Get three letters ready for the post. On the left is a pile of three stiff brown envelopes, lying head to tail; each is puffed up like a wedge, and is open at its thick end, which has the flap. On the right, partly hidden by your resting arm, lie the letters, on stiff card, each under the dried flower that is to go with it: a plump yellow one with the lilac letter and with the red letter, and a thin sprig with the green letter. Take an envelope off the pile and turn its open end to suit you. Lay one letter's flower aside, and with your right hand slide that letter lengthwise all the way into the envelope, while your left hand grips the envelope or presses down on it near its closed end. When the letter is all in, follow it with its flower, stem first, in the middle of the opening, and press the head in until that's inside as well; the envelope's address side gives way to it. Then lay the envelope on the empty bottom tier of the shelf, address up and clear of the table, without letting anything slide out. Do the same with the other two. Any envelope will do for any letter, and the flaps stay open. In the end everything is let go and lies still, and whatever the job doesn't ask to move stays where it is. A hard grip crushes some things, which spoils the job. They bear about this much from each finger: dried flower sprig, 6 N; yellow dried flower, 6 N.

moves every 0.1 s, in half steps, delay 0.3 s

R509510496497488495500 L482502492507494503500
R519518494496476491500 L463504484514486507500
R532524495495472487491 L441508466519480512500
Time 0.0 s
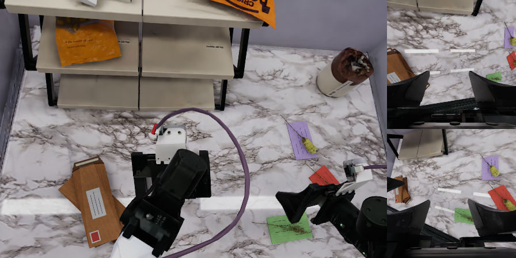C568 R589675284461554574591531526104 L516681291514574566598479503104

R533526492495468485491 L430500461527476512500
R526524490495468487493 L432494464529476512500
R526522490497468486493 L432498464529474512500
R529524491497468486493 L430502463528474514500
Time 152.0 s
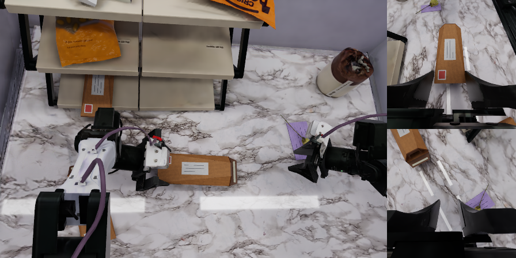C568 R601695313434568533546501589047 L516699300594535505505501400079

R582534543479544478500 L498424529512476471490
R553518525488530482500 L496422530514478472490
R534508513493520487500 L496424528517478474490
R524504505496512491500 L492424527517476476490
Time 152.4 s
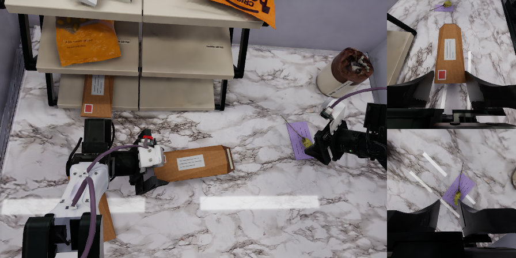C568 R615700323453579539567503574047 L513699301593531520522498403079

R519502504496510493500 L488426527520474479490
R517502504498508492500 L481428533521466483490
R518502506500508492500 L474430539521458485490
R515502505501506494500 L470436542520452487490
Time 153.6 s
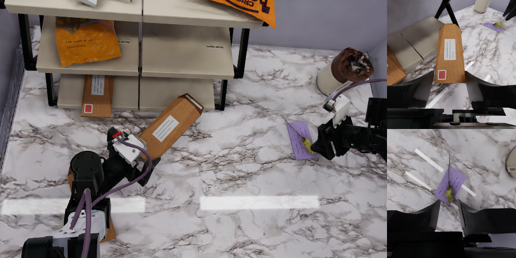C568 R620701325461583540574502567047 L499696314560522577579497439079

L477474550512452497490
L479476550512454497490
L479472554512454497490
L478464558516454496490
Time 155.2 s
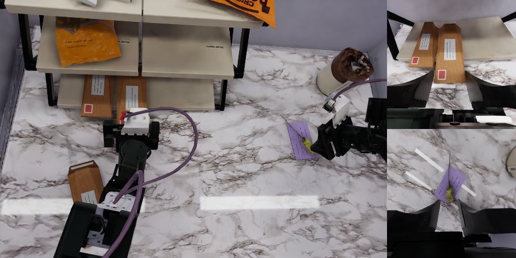C568 R620701325461583540574502567047 L487702330491527596600505508079

L516468515513506493490
L510476508509504496490
L508482506507504496490
L505486503
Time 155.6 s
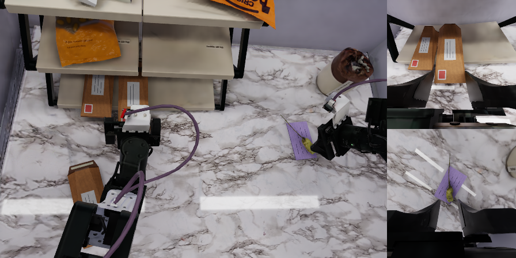C568 R620701325461583540574502567047 L488699332492523597600502508079

L505490503
L502492502
L500494500
L498496500
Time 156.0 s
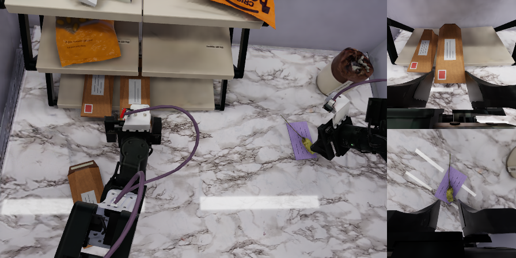C568 R620701324461583540574502567047 L489697333494521598600501506079

L498496500
L498496500
hold
L498496500
L498496500
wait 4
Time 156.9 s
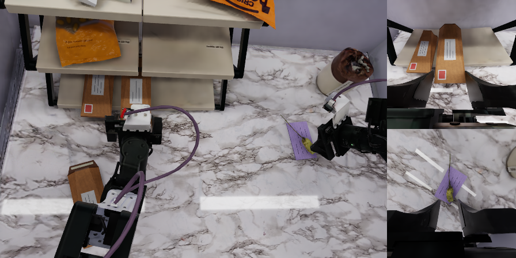C568 R620701324461583540574502567047 L490697333495521598600500506079

L498504498
L498504498
R499518506502502500493 L497520515490500502490
R501534512504506499493 L496534530482500502490
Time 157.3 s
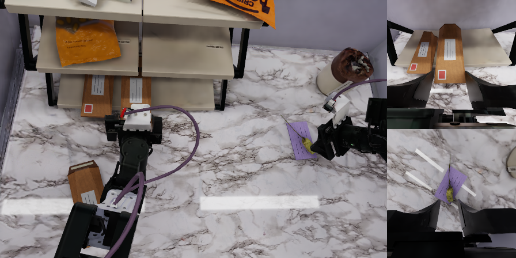C568 R620701324461583540574502567047 L490696333495520598600500506079

R500544510504504499494 L498544544480500501490
R501548506 L497560540476500501490
R502544500 L494584526470500503490
R502530500 L492584508472500502490
R502528498 L494572501476500501490
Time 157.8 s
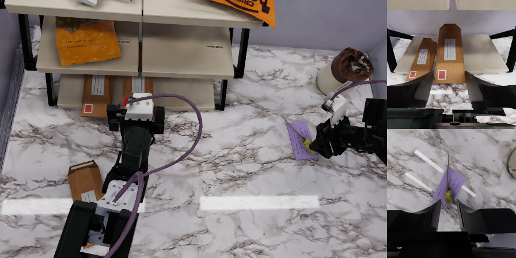C568 R620705326461583541574502567041 L491692341495519598600500505079

R501528496 L495562497480500501490
R501532494500504498500 L495558497482500500490
R502534491 L495556497481500498490
R502530491 L493558495481500498490
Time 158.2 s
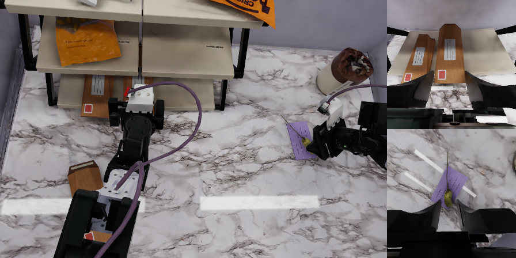C568 R620708326461582542574501567041 L490697343495527596600501505079

R502524491 L493560497481500498490
R503518493 L495562497480500501490
R501514494 L497558495482500500490
R503514493 L496554491484500500490
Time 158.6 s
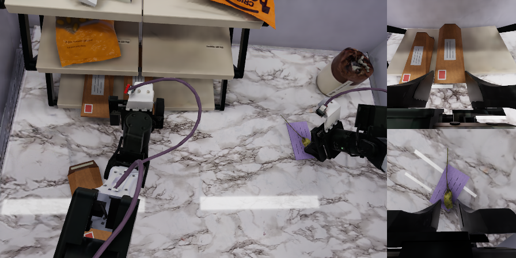C568 R620711326461582541575502567041 L490699344495529595600501505079

R502514491 L496550491485498499490
R502514491 L496546491488498501490
R503512493 L496546491488498501490
R503506497 L496544493490500500490
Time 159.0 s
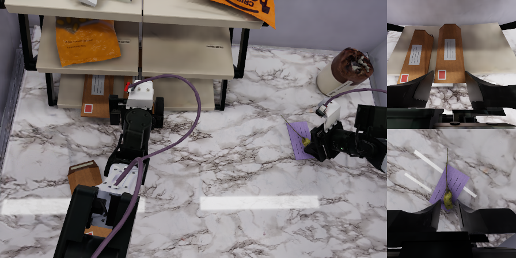C568 R620712326461582542575502566041 L490700345495532595600501505079

R504502501 L496540493490500500490
L497526495494500499490
L497508497
L498504498
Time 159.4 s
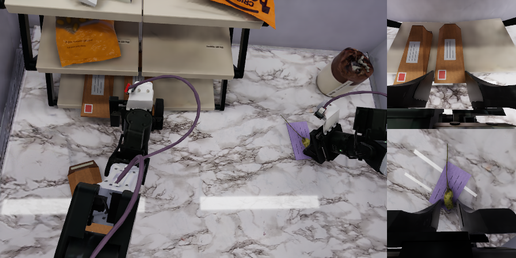C568 R620713325462583542576502566041 L490705344495536593600501505079

L498504498
hold
hold
hold
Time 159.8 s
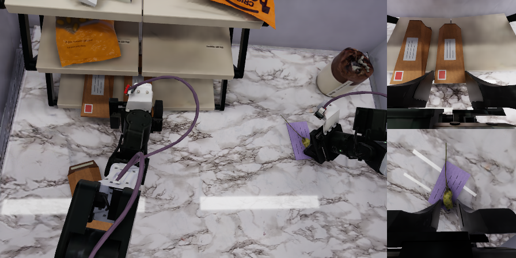C568 R620713325463583542576501565041 L490706344495536593600501505079

hold
hold
hold
R500500500498498500476 L500502498498500500514
R500500500498498500476 L500502498498500500514
R500500500498498500483 L500502498498500500512
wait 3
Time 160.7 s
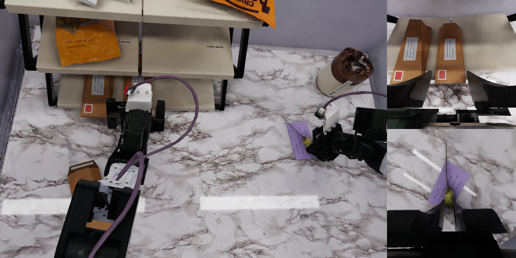C568 R620713325463583542576501565019 L490706344495537593600501505092

hold
L500482490
L499466480500500502500
R496482493496498501500 L500442455502498502500
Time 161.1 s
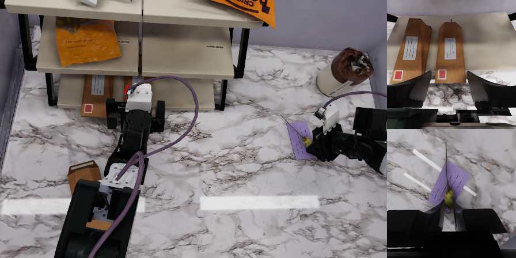C568 R620713325463583541576501565019 L490706343495537593600501505092

R496466484492498502500 L501412434506498501500
R493442479497492503500 L499404406504498501500
R489422480505486503500 L497412386500494500500
R480422455511470502500 L491448369488492501500
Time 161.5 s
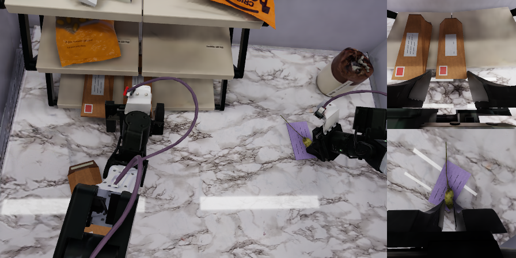C568 R620713323463585538576504565019 L489702337495539592600502505092

R473426434515458503500 L483480360477488499500
R465444401513446503500 L471504365471484498505
R461472365507438503500 L466520368467482499505
R457490346502434502500 L466528370465482500505
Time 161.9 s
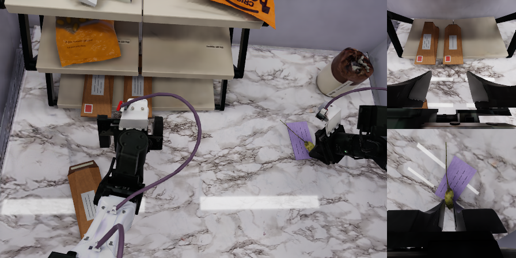C568 R618704318458584534567504574019 L487690319493541591600500508093

R452494343502432502500 L466534370465484500500
R448490346504430501500 L466538370465484500500
R448490346505428503500 L464542369465484498500
R454494359505434503500 L462548367463482498500
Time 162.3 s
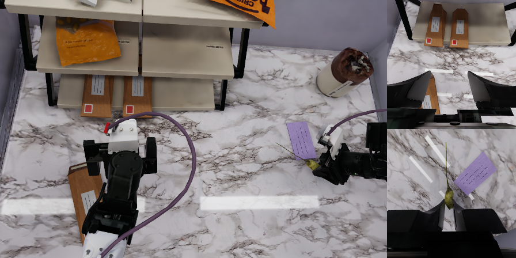C568 R614703299451584523547504588019 L483690305488550586599500514098

R458498368505440505500 L461554363462482496500
R466516405507456505500 L460562359460482497500
R473532434507468505500 L459568356458482497500
R480548459503480503500 L462566361460482495505
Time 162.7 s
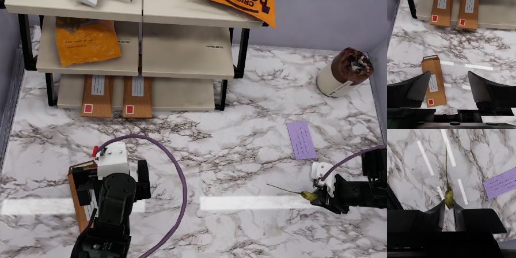C568 R607702278445584507515501599019 L479693286484562577598499521098

R486558476501488504500 L466564366462484494505
R489552486501492504500 L471554392470486493500
R491548488501494504500 L479544415476490495500
R490528492503496505500 L491534443483496496500
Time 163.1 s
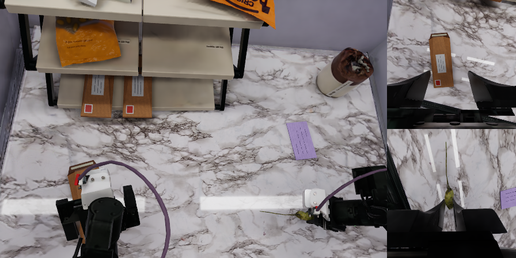C568 R606707271445584502506502600019 L473698270479571567596500529103

R488514494503496505500 L500526463487500497500
R489506496503496505523 L502524475489502498500
R490506494501496506523 L502520481492502500500
R490506492501496504518 L500518484492500502500
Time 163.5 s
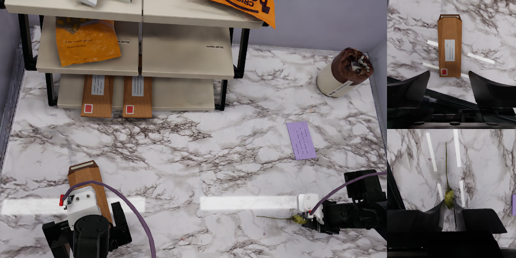C568 R606712270445584501505503600019 L470701262478575562594499534103

R490504490 L499516486494500501500
R491504490 L499514488
R494502491 L498508492
L500504498
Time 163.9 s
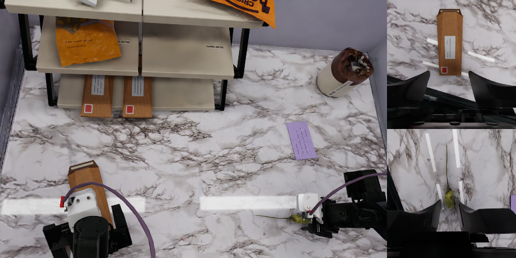C568 R605713270445583501504502600041 L470702260479577560594500534103

R500478490496500501500
R502460481492500500500
R502430489494504499505
R500404508500506500505
